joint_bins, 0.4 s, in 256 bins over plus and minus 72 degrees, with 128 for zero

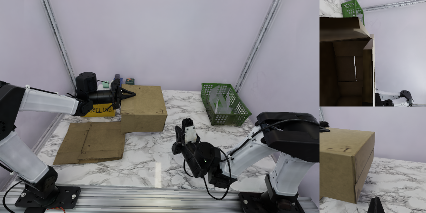R joints 79 106 31 76 58 0, 213 -57 171, 93 36 2, 36 -93 -2, 0. L joints -20 89 44 36 51 -78, 339 136 241, 32 -94 -9, -7 -12 99, 2. Camera -207 31 640, 77 -2 -64, 1 -100 5

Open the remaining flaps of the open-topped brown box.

129 131 133 126 129 128 0 128 128 127 127 127 127 0
